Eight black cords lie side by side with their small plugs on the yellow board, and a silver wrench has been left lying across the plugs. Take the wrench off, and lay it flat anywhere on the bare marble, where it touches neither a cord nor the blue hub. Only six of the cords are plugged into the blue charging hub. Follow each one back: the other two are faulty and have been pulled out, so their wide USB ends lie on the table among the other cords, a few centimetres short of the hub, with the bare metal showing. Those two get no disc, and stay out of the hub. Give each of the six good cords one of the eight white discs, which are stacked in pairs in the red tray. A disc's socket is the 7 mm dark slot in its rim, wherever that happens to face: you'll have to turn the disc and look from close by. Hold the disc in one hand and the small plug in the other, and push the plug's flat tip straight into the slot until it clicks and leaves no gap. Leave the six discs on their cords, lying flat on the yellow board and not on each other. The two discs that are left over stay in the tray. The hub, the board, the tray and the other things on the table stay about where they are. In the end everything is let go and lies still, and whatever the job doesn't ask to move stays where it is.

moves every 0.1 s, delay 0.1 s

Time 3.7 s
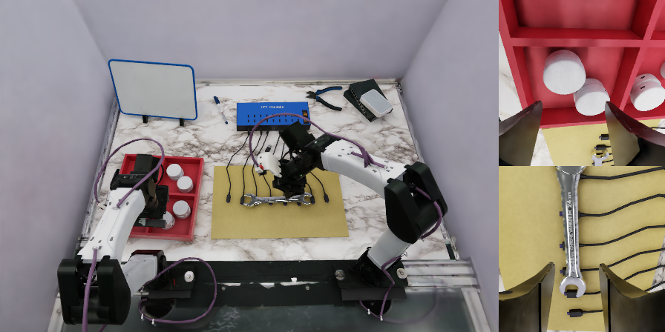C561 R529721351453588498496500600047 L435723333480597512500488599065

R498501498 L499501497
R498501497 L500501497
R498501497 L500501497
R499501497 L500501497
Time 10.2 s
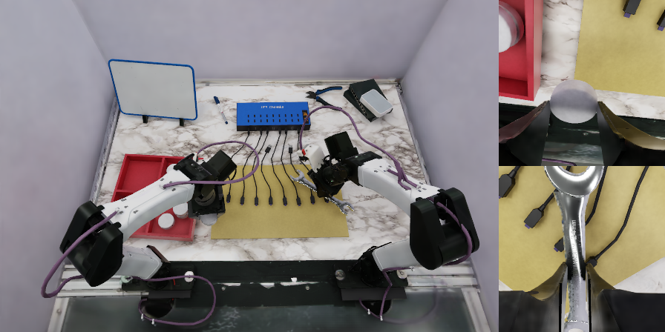C561 R560727352466590527566503575019 L474719331496598519600503505048

R553493522505538501490 L578511501501559498490
R554493522505538500490 L583515499501551498490
R556493523505539500490 L586519498500547498490
R557494523506539500490 L586520497500545498490
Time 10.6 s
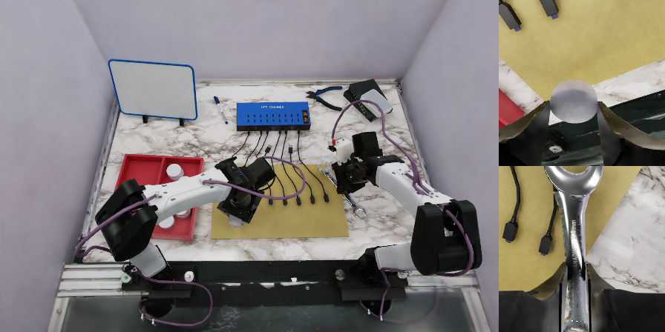C561 R577727355480591537589502545019 L497723330507598516586503450048

R555495525507538499490 L580519497500541498490
R552498526508536499490 L575517497500538498490
R536510523507523499490 L562514497500531498490
R522521520506512499490 L551512497500526499490
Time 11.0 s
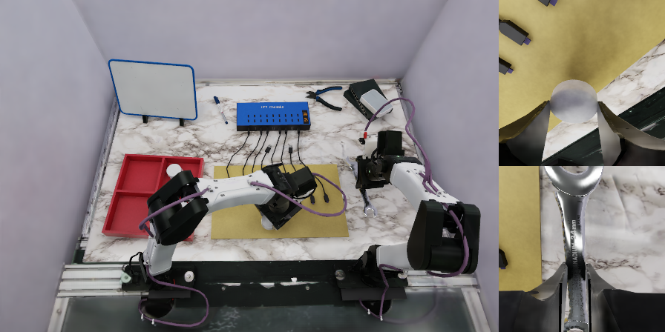C561 R592728359495590544600501510019 L521729330513598512561502421048

R510523514505505499490 L535509497500519499490
R505519512504502499490 L525506497500513499490
R504511514505502499490 L511510496499508500490
R503507517506501499490 L505515495499505501490
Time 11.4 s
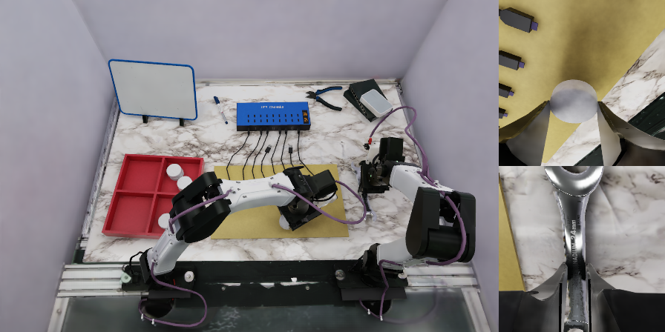C561 R595736358498591542600501503019 L533731330517598511547502412048

R502506515506501499490 L501517495498503501490
R501505511504501499490 L501517495498503501490
R502502511504501499490 L500515495
R502501510503501499490 L499514495
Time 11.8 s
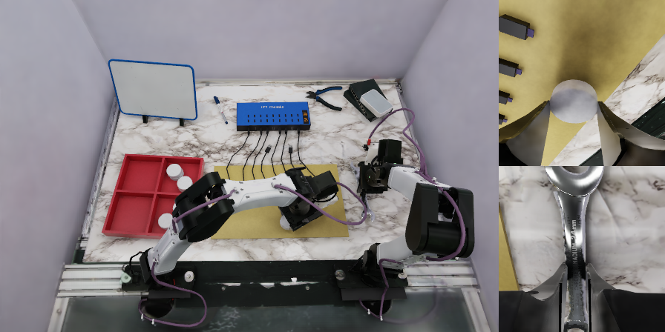C561 R595738359498590544600501503019 L534733330516598511546502411048

R502500509 L499513495
R502500508 L498513495
R502500508 L498512495
R502500508 L498512494
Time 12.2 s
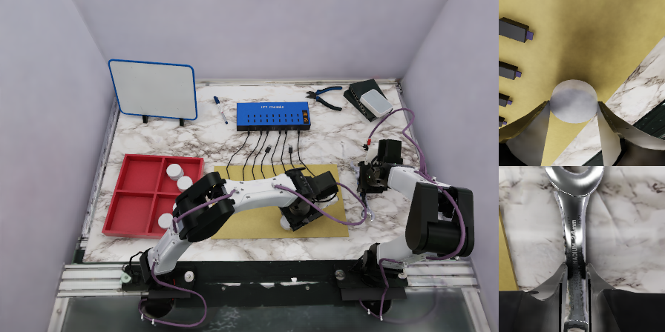C561 R595739360498590544600501503019 L534733331517598511545502411048

R502499507 L498512494
R502499506 L498512494
R502499506 L498510495
R502499506 L499507496
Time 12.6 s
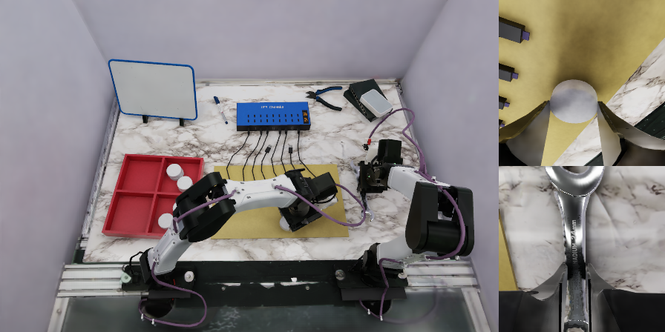C561 R595739360498589545600501503019 L533735330516598510544502410048

R501499505 L501502498
R501499504 L501501498
R501499504 L501502498
R501499503 L501502498
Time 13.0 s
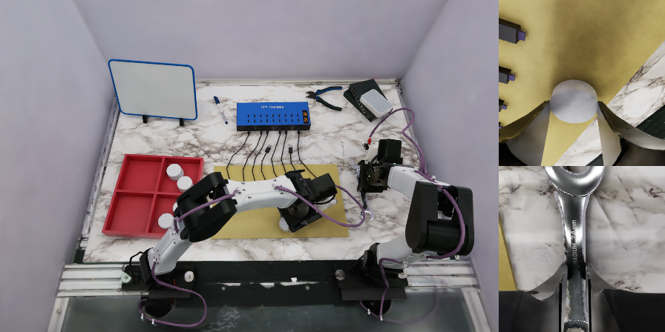C561 R596739361498589545600501502019 L533736330516598509544502410048

R501499503 L501502498
R501499502 L501501498
R501499502500500500519 L500502498500500500517
R501499502500500500519 L501501498500500500517
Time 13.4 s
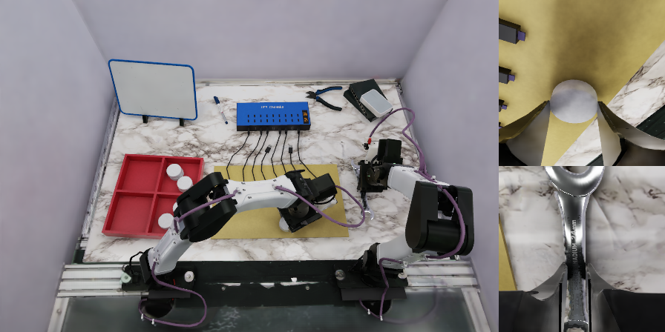C561 R596739361499589546600501502019 L533736330516598509544501410048

R500500502500500500517 L501501498500499500515
L501498501
R500500498 L500497503
R500500498 L499497504
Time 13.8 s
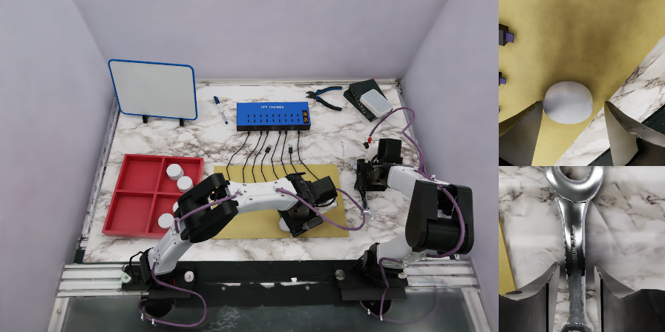C561 R596739362499588547600500502036 L533737328516598508543501410064

R500500498 L500497503
R500488498 L506482507503497497500
R500475499500500500500 L512467511505495494500
R500471498 L516462514514486484500
R500470497500500500500 L517460516523476476500
R495467490497501500500 L510462515531467468506
